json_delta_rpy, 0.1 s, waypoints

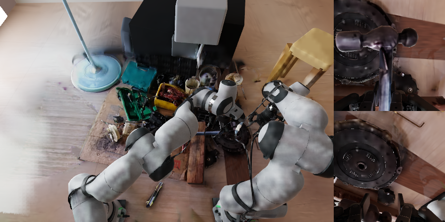R 395 -486 176, -22 44 -87, -89 -46 -1, 51. L 390 -319 164, -28 -10 -96, -96 1 28, 21. Camera -101 10 1187, 54 0 -84, -2 -100 -1

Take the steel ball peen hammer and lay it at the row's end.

{"right": {"position": {"x": -3.2, "y": 34.8, "z": 22.9}, "rotation": {"roll": 3.7, "pitch": 2.5, "yaw": -13.3}}, "left": {"position": {"x": 0.1, "y": -0.1, "z": 0.0}, "grip": 0.00}}
